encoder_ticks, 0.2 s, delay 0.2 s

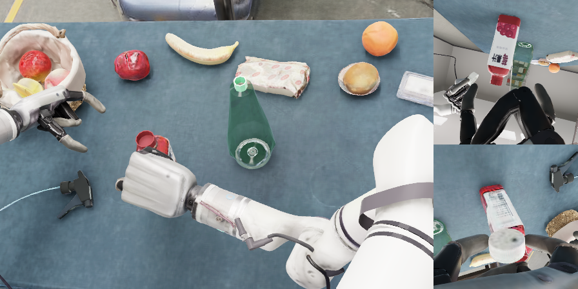R joints 59 -87 -1 -97 -94 61 -59, 332 41 185, 46 30 -83, -5 95 32, 39, tips -7 96 119, -21 126 147, -25 71 85, -41 83 72, -57 78 64. L joints -63 -62 12 -92 57 39 -49, 445 185 168, -10 -95 -29, 97 -3 -22, 91, tips 36 72 132, 54 154 138, 39 76 68, 54 84 58, 67 81 46. Camera -5 -202 885, 50 17 -85, 9 -99 -14
2718,1055,2037,942,974,2746,1380,39,-7,96,119,-21,126,147,-25,71,85,-41,83,72,-57,78,64,1329,1347,2185,998,2701,2487,1494,91,36,72,132,54,154,138,39,76,68,54,84,58,67,81,46

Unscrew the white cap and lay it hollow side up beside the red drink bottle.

2703,953,2007,1079,929,2755,1299,0,-7,96,120,-21,126,147,-25,71,85,-41,83,72,-57,78,64,1329,1347,2185,998,2701,2487,1494,97,36,72,131,54,153,139,39,76,68,54,84,58,67,81,46
